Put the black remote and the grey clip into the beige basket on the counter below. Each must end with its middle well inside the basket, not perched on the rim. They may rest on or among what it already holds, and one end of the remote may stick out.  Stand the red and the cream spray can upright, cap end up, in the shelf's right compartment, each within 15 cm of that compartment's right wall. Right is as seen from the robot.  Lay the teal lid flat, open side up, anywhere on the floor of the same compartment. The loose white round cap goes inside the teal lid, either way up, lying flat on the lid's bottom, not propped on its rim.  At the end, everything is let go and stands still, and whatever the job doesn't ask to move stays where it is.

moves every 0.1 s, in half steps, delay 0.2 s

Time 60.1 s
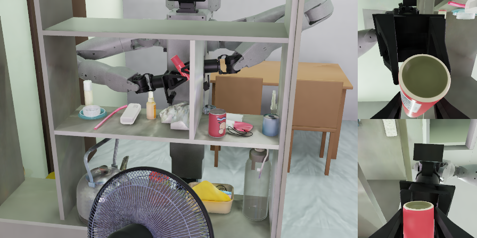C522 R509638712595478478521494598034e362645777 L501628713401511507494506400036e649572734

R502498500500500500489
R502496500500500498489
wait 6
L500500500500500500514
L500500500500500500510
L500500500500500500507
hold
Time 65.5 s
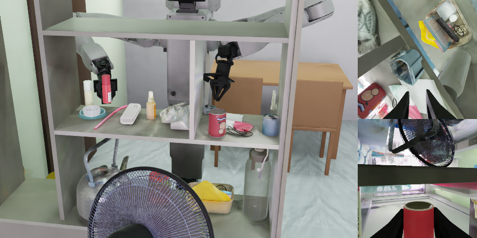C522 R424657691520537409598500522034e354606827 L538654684478583449563551558020e649572733

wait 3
R494512499502502500490 L487504496504492501500
R489524496 L475508492508486503500
R491528495502502502490 L470518490508488501500
R495528497 L477530493508492499500e455476456
R500522498 L486532498506496499500e463476469
R498518498 L493528497
R498512500 L493518497
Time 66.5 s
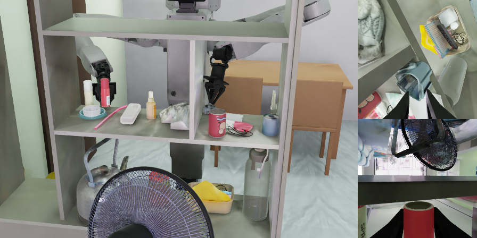C522 R422661690519538409598501520034e354607825 L533659682481587454556548567020e643570727

R500506500 L497518496e480480489
L500512500502498500480e483478492
L501504504502500498480
L496494501500500500494
hold
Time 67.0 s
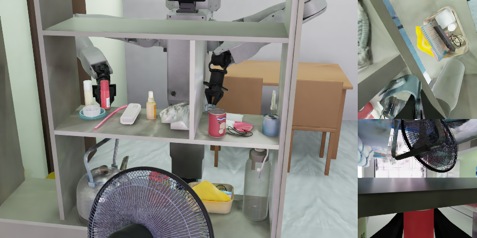C522 R422663690519538409598501520034e354608824 L532663681481586453556549567003e638567724

hold
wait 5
R500500500500500500514 L509486505500502500497
R500500500500500500513 L519472507
R496494515500500500509 L534454511499508504497
R494490527 L541448520499512506497e566500593
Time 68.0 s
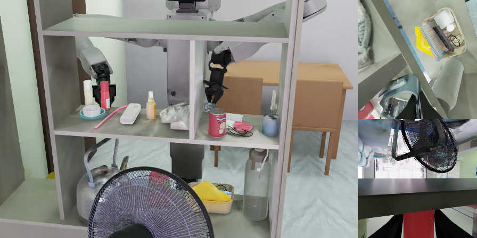C522 R422663690519538409598500520045e354606826 L534660682482587454556547568003e641566727

R488482544 L560448534499518508497e594534628
R487478552 L571444542499526510497e616584657
R483474565502502502514 L573450546500532512497e625632666
R481470576502502500514 L576456551502536514497e629692673
R479468576500502500518 L570464552500540514497e615696667
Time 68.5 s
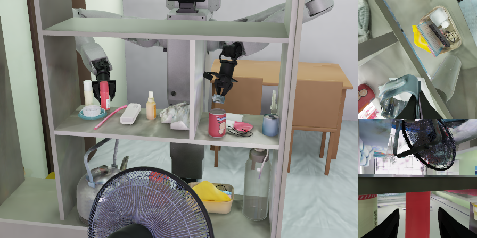C522 R420659700519538409598501521052e357598835 L544654686475587457560548564003e652569743

R479468574500502502512 L567470555500544514497e595646666
R487480546500502502506 L559480556500550514497e578608658
R493490519 L555488559500556512497e563576652
L549514556499566510497e556574631
L544540552501574506497e549578612
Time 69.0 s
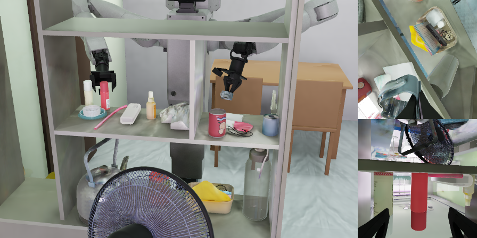C522 R417654713517539409598501519070e365585850 L551651689470587460562549561003e662578756

L526588541500582500497e550648563
L508630527499586494497e544744526
L486668512496580488497e518874501
L476672503496568488497e497880492
L470684502496562484497e474880490
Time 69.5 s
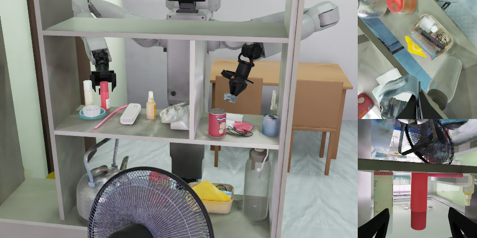C522 R417654713518539409598501520070e365585850 L554657691462586467575550543003e666590764

L469670498494554485497e464844491
L458682492491552481497e446842490
L454674489489546481497e436814489
L445696484489546479497e417812488
L443678486489540481497e418774490
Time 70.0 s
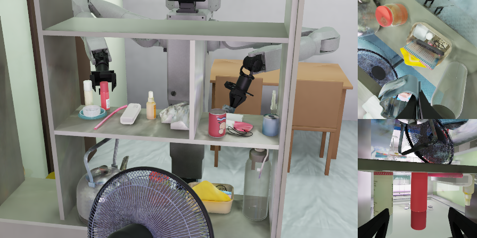C522 R417654713518539409598501520070e365585850 L554672692460588474583546531003e667619763

L435704481487540478497e402772492
L426726480484542474497e388766496
L420746477484542472497e374758496
L412760477483542470497e364746498
L403768470485546464497e349734488
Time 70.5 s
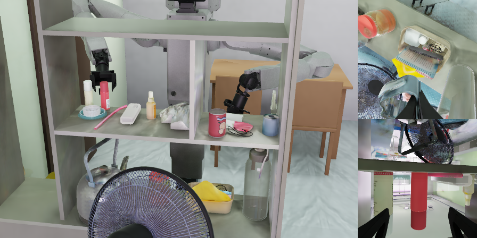C522 R417654713518539409598501520070e365585850 L551693689464590476590541517003e660646763

L394772463486550460497e337720475
L378748443489556455497e320700442
L368724424493562451497e306674405
L364690411494564448497e308640379
L364658401497564450497e311606358
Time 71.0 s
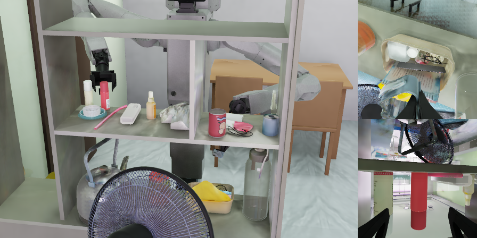C522 R417654713518539409598501520070e365585850 L544723684473594478596528499003e645670759

L379632407498554456497e338570362
L399610416497546464497e366542374
L423590432496534472497e402518395
L448570449497524480497e435500419
L470538464497512490497e462494449
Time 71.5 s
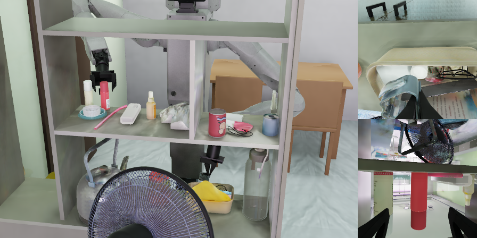C522 R417654713518539409598501520070e365585850 L529745674487598484597509475003e627683746

L490506475497504496497
L503490481
L504498497
hold
hold
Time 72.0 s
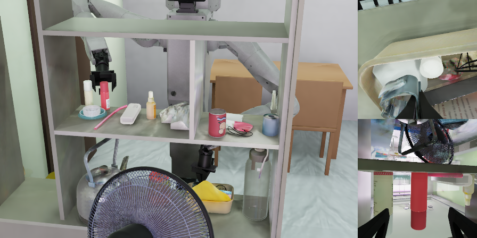C522 R417654713518539409598501520070e365585850 L524749668490598483595505470003e620683737

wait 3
L500506500
L500512500
L500510500500500500514
L500506500500500500513e504488487
L498502500498500500510e504488487
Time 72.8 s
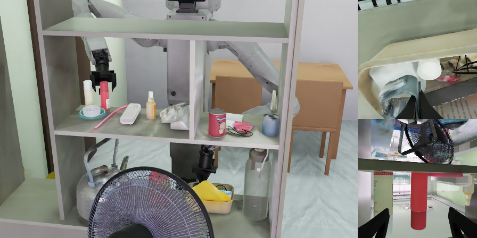C522 R417654713518539409598501520070e365585850 L525750668490598483595504470005e621683737

hold
L500490488
L499494492
L500484502
L503472510
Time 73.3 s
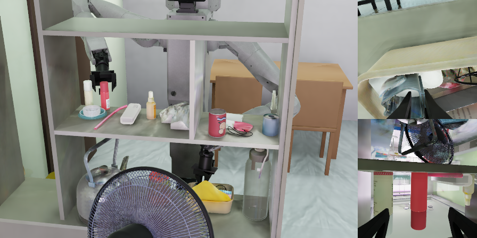C522 R417654713518539409598501520070e365585850 L525751669490598483595505470015e622681736

L505460518
L505452521e530462483
L506450542500500500532e539458488
L513446551498500498532
L512454555498500500540
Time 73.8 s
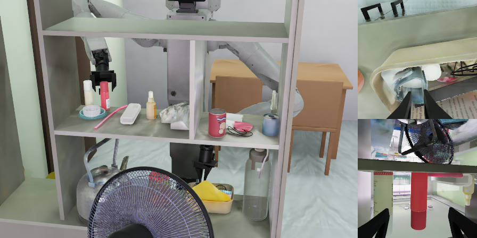C522 R417654713518539409598501520070e365585850 L526742675490598484595504469029e626678736

L509480574502500500525
L506498552502500500513
L502504524
L503504504
hold
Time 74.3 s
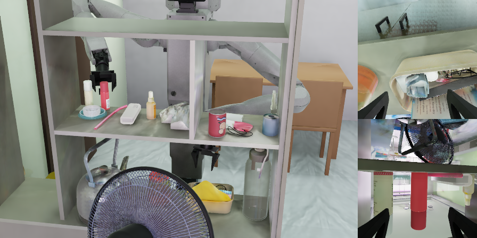C522 R417654713518539409598501520070e365585850 L527736687490598483595504470069e632673738

hold
hold
hold
hold
hold
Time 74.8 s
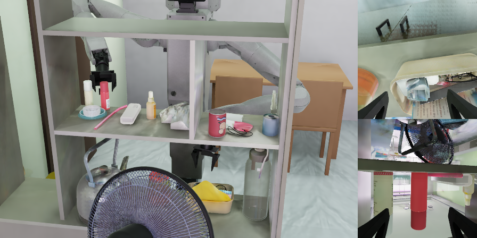C522 R417654713518539409598501520070e365585850 L527736687490598483595504470069e632674739

hold
hold
hold
hold
hold
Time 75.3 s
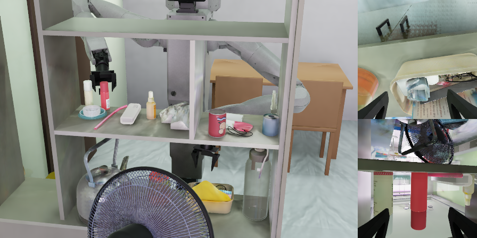C522 R417654713518539409598501520070e365585850 L527736687490598483595504470069e632674739

hold
hold
hold
hold
hold
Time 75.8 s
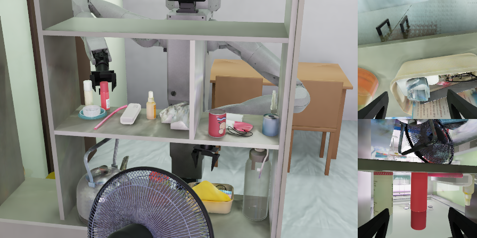C522 R417654713518539409598501520070e365585850 L527736687490598483595504470069e632674739

done
